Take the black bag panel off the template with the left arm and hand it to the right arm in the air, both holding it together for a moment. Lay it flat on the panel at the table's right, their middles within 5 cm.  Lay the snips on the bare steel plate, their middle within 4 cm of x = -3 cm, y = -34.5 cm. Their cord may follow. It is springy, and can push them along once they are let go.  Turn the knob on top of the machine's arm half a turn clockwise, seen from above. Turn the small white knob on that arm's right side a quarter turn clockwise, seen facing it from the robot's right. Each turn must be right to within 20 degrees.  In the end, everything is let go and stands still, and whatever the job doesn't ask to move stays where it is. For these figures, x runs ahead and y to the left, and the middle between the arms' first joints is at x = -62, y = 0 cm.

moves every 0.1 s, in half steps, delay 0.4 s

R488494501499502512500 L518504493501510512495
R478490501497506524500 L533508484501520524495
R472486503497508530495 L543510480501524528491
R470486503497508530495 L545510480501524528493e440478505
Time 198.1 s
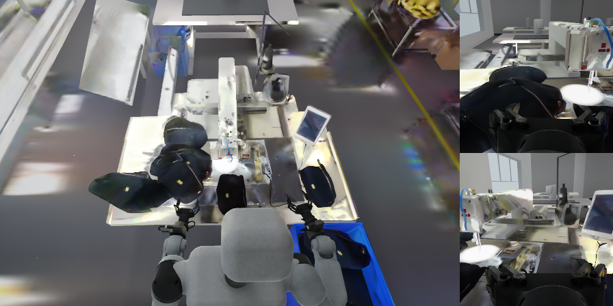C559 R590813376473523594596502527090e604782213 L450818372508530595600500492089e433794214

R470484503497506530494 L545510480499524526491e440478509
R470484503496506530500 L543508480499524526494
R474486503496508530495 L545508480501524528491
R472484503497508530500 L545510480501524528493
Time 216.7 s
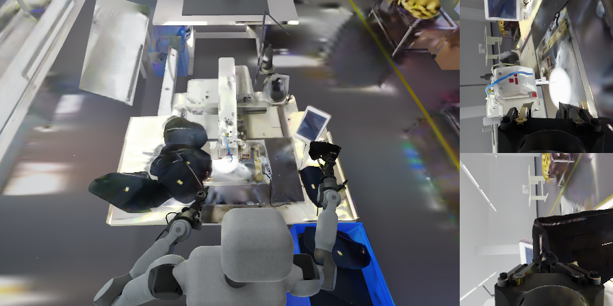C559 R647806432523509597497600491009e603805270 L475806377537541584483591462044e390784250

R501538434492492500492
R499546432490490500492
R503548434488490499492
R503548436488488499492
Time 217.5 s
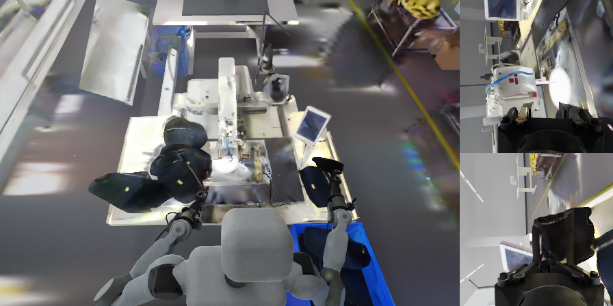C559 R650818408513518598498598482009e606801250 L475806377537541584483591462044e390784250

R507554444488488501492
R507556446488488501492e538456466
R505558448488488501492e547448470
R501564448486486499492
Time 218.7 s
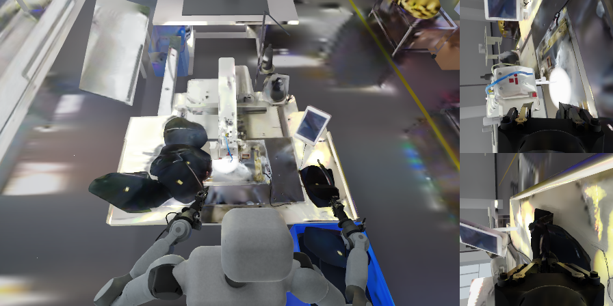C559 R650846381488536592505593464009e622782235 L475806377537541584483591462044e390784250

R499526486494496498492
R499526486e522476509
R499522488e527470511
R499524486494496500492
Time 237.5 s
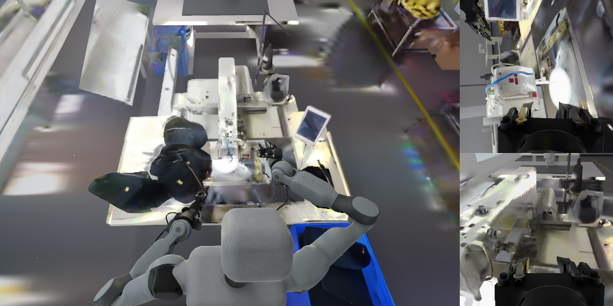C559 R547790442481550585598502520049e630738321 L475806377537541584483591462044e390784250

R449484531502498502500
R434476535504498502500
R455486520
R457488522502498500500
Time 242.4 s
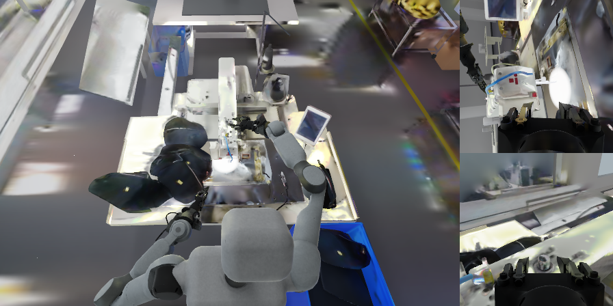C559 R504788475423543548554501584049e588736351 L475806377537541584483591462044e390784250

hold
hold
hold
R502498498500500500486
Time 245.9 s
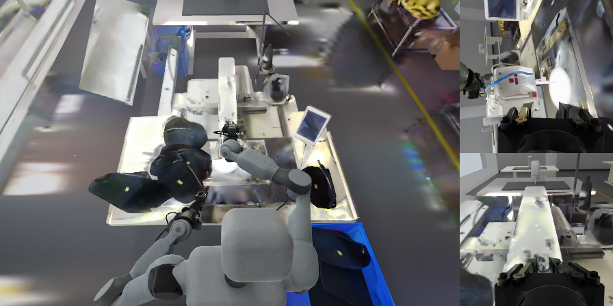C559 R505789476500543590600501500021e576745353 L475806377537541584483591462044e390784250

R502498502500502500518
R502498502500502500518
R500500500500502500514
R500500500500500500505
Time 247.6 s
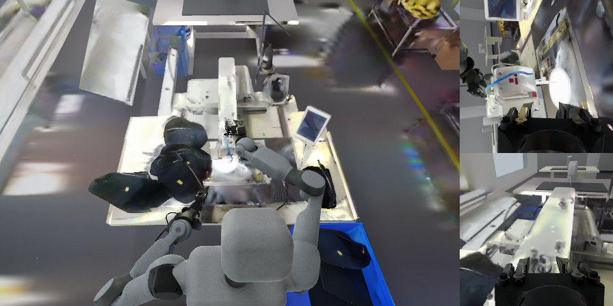C559 R504789476468542585594502535046e591742349 L475806377537541584483591462044e390784250

R512502507500466498500
R512502507502466498500
R510500509502468498500
R504502506500470498500
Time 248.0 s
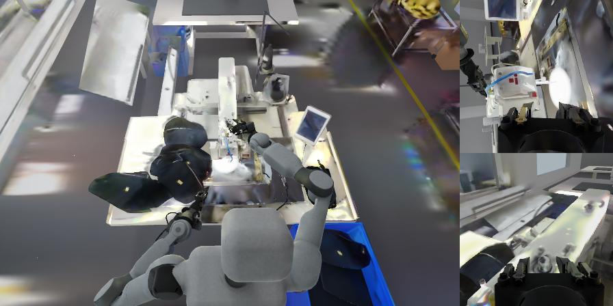C559 R504789476445543572580502560046e596738348 L475806377537541584483591462044e390784250

R498500502500472498492
R494502498502472498492
R496502500502484498468
R500506504500498498472
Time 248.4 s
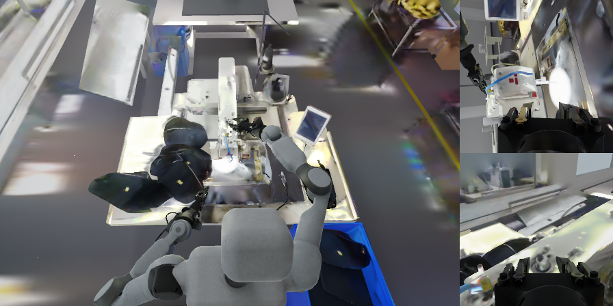C559 R505789476429543556562502578046e592737349 L475806377537541584483591462044e390784250

R498506498500500500482
R500506500500500500492
R500506500500500500492
R500506500500500500492
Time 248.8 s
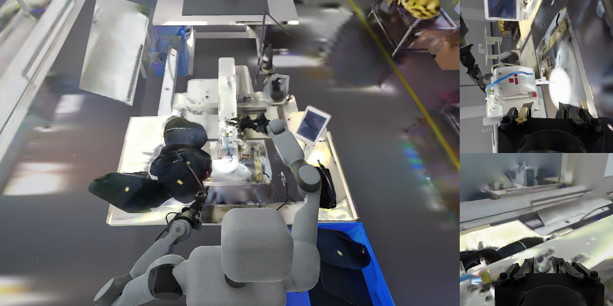C559 R504788476423543547552501585021e585737352 L475806377537541584483591462044e390784250

R496506494500506500490
R491506488500514500490
R491506488500518498490
R489506489498520498490
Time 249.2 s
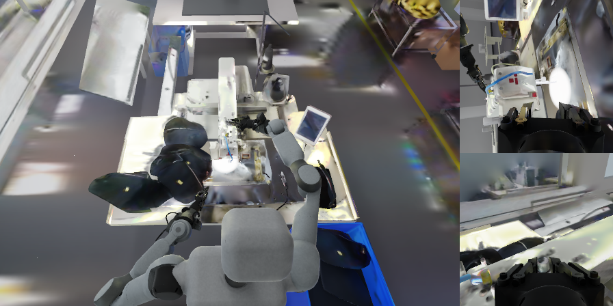C559 R504788476423543547552501585021e587737351 L475806377537541584483591462044e390784250

R487506489498522500490
R487504489498524502490
R485506489500528502490
R485506489500530500490
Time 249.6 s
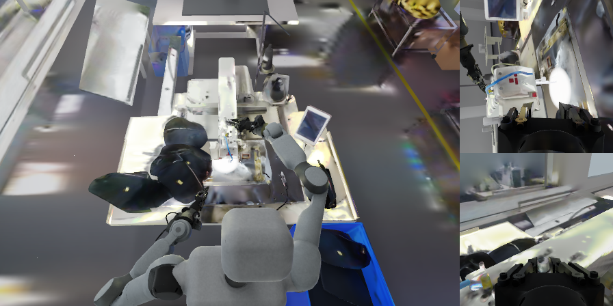C559 R504788476431543558564500577021e593736349 L475806377537541584483591462044e390784250

R486506491498532500490
R484506493498532502490
R486504495498532502490
R486506495498534502490
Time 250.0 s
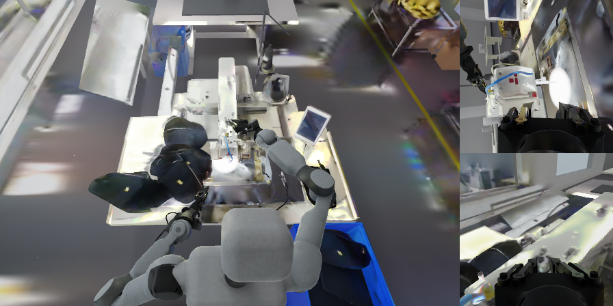C559 R504788476446542572580500560021e596738348 L475806377537541584483591462044e390784250

R488506497500532502490
R488506499500532502490
R490506499500530500490
R492506498498528500490
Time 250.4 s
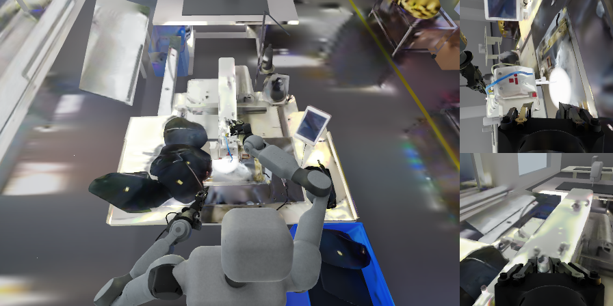C559 R505788476467543584593501536021e593741349 L475806377537541584483591462044e390784250

R494506500498524502490
R494506500500522502490
R498506500500518502490
R502506500498516502490
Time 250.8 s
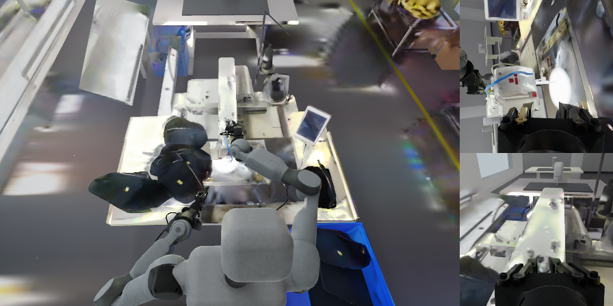C559 R505788476488543590599500514021e583744351 L475806377537541584483591462044e390784250

R502506500498508502490
R500506500
R500506500
R500506500
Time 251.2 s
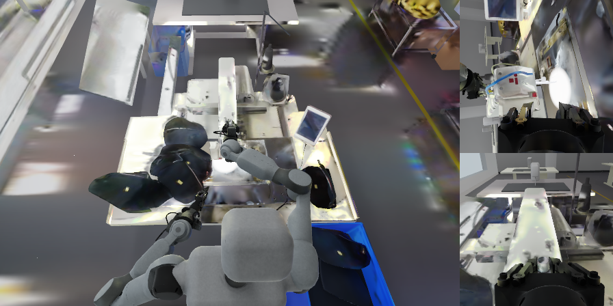C559 R505788476500542591600501499021e576745353 L475806377537541584483591462044e390784250

R500506502
R500506500
R500506500
R500504502
R500504500
R500506500
R500506502
R500506500
R500504500
R500504502500500500518
R500506500500500500518
R500504500500500500514
hold
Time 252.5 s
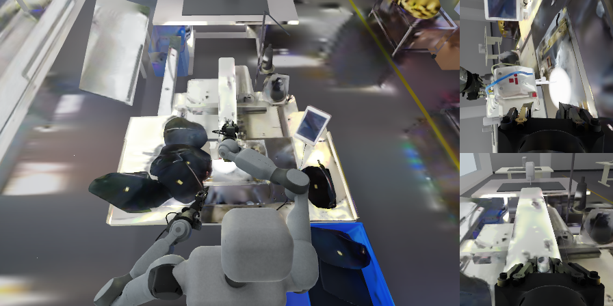C559 R505788476501543590600501498021e575745353 L475806377537541584483591462044e390784250

hold
hold
hold
R504498502500486500509
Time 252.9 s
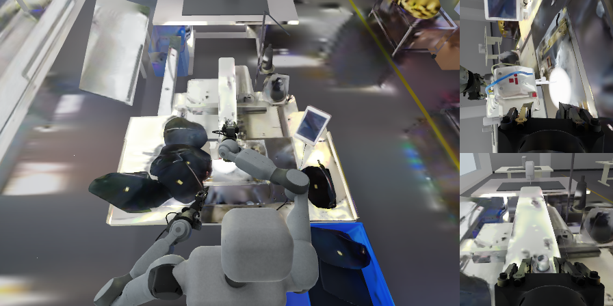C559 R506789476501543590600501498037e576745353 L475806377537541584483591462044e390784250

R510498501500474500509
R526498505500472498506
R522498505500470498500
R516498503500468498500
R516498505500466498500
R516498505500466500500
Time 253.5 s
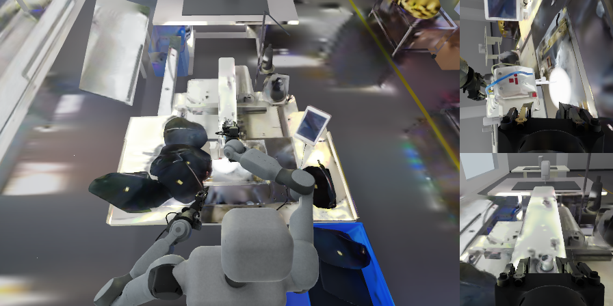C559 R505789476486543589599502515046e583744351 L475806377537541584483591462044e390784250

R520498507502466500500
R518500509502466498500
R518502509500466498500
R514498509500466498500
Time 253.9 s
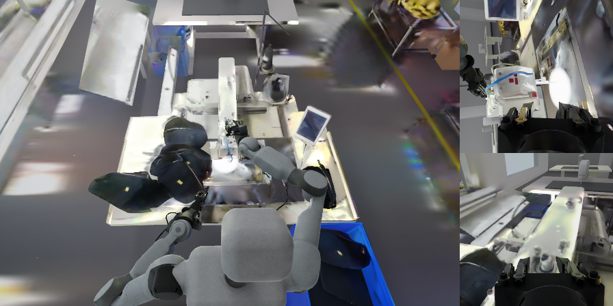C559 R503789476462543582591502541046e593741349 L475806377537541584483591462044e390784250

R515498511502468498500
R510498509502470498500
R506500506500470498500
R500498502500470498493
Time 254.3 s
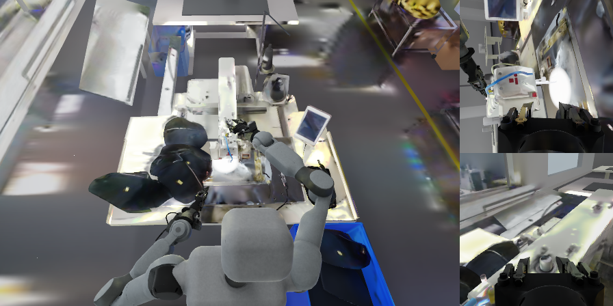C559 R504789476440543568576502565046e596738348 L475806377537541584483591462044e390784250

R498498500502472498493
R496500502502486500468
R500504506500500500472
R498506500498500500481
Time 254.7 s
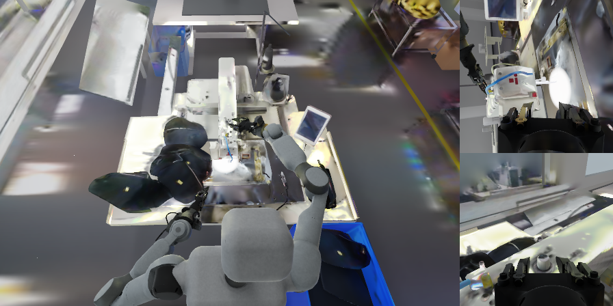C559 R504789475426543551557502582044e591737350 L475806377537541584483591462044e390784250

R500502500498500500492
R500502500500500500492
R500502500500500500492
R496502494500506500490
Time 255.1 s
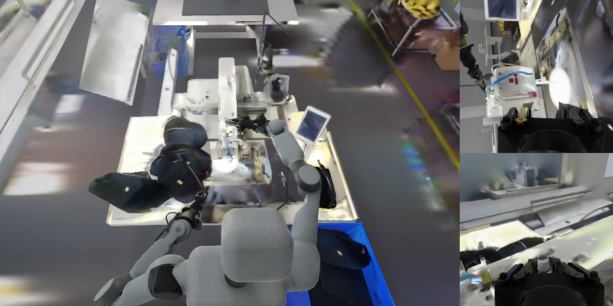C559 R504788476423543547552501585021e585737352 L475806377537541584483591462044e390784250

R491502488500514500490
R491502488500518500490
R489502489500518500490
R487502489498522500490
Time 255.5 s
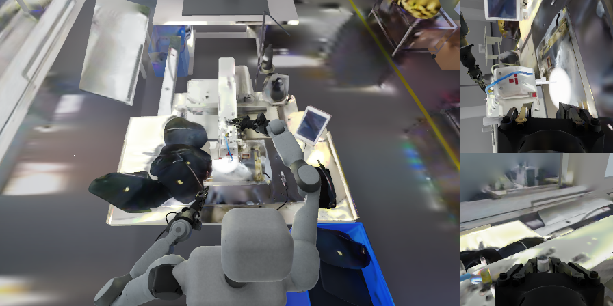C559 R504788476423543548554501584021e587737351 L475806377537541584483591462044e390784250

R487502489498526500490
R485502489500528500490
R485502489500530502490
R484502491498530502490
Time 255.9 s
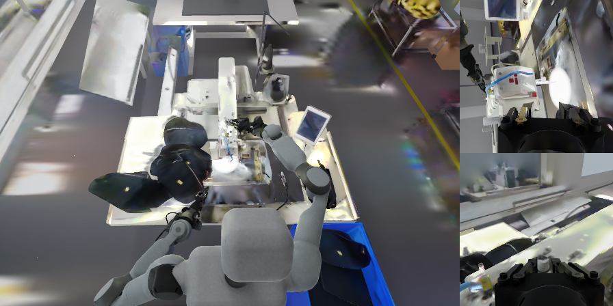C559 R504788476433543561568501573021e594737349 L475806377537541584483591462044e390784250

R484502493498532502490
R486502495498532502490
R486502497500532502490
R488502497500532502490
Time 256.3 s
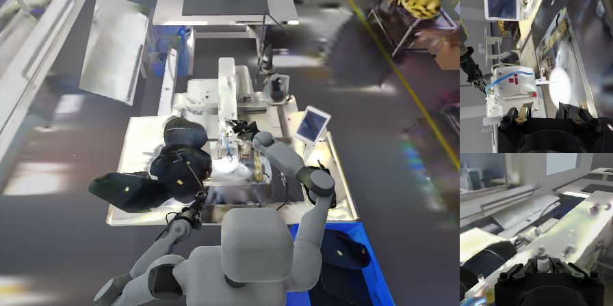C559 R505788476451543576584500554021e596739348 L475806377537541584483591462044e390784250

R488502499500532502490
R490502499500530502490
R492502500500528500490
R494502500498524500490
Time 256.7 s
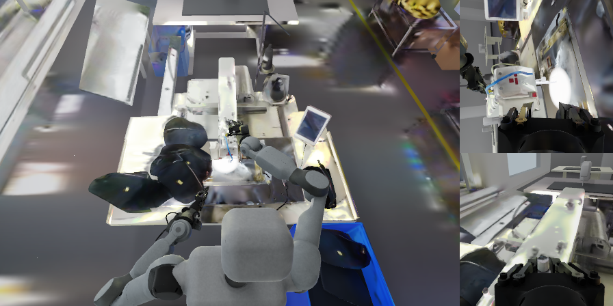C559 R505789476472543586595501531021e591742349 L475806377537541584483591462044e390784250

R494502500498522502490
R498502502500518502490
R502502502500516502490
R502502502500508502490
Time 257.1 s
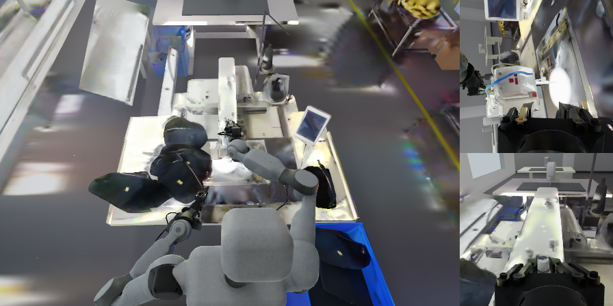C559 R505789476491543590600500509021e581744352 L475806377537541584483591462044e390784250

hold
hold
hold
R500502502500502500518
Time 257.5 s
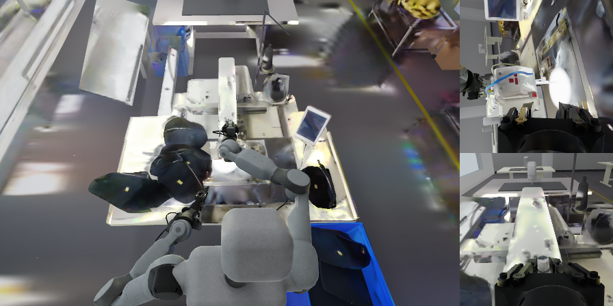C559 R505789476501543590600501499021e575745353 L475806377537541584483591462044e390784250

R500502502500500500518
R500500500500500500514
hold
hold
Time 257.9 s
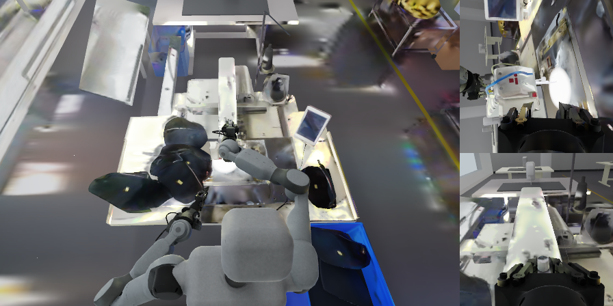C559 R506789476501543590600501498023e575746353 L475806377537541584483591462044e390784250

hold
hold
R510472494500500500506
R517444485500500500506
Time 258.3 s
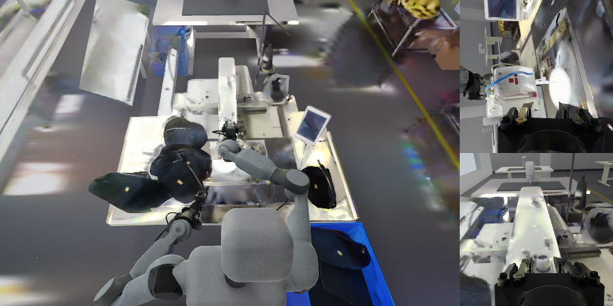C559 R506789476501543590600501498037e576745353 L475806377537541584483591462044e390784250

R529444485507496490505
R533464486515492479500
R541494482517492473500
R543500480519492471500
R543504480519490471500
R543506480518490469500
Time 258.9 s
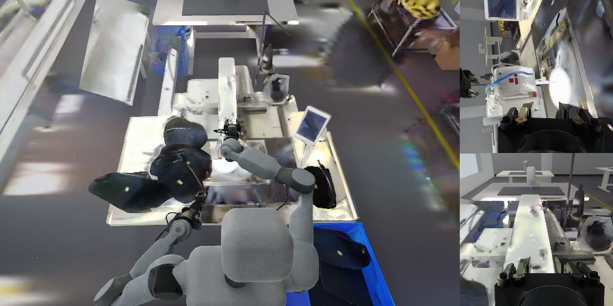C559 R510780473501538592600494501043e581742352 L475806377537541584483591462044e390784250

R545506480518490469500
R545504480519490471500
R545504480519492471500
R545506480518492469500
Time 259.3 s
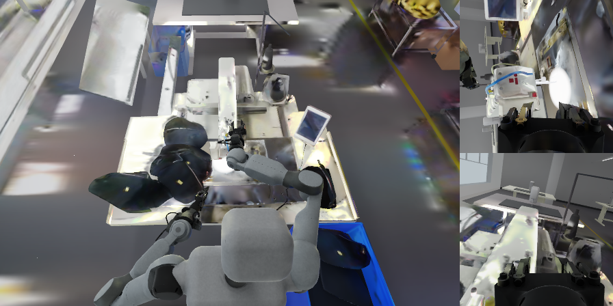C559 R517779469501524597596473506044e590741350 L475806377537541584483591462044e390784250

R537512480518490469500
R537514482519490471500
R531518482519492471500
R527520483518492469500
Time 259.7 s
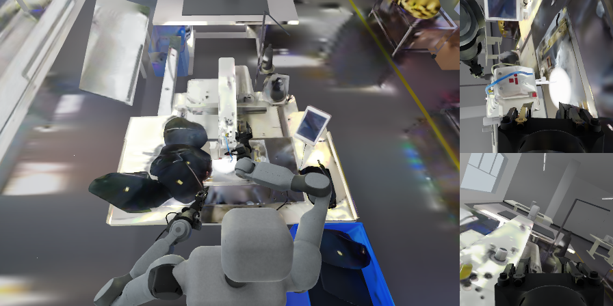C559 R525779465497510600587452507044e598740347 L475806377537541584483591462044e390784250

R517522485518490469500
R519522489519492471500
R516522491519492471500
R512524491518492469500
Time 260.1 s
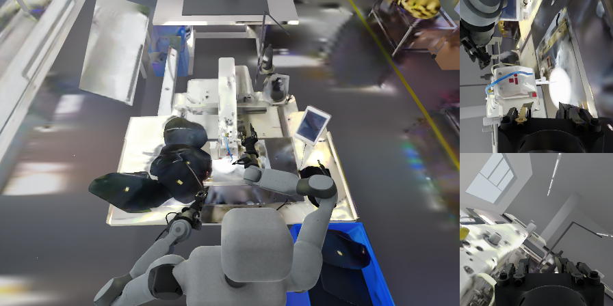C559 R530781461490496599575434504044e602740345 L475806377537541584483591462044e390784250

R508526492518492469500
R501526490518490469500
R500528490518490469500
R502528492518492469500
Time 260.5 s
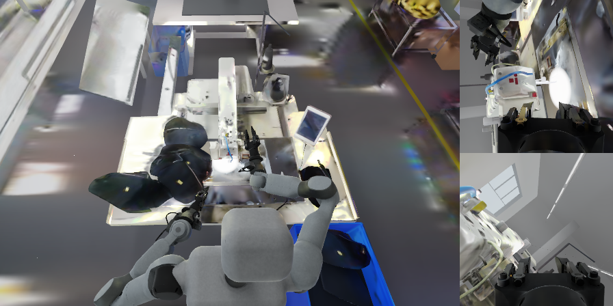C559 R532784459482484597559419498044e602741344 L475806377537541584483591462044e390784250

R498530492519492471500
R496530492519490471500
R496532492518490469500
R498530492520490469500
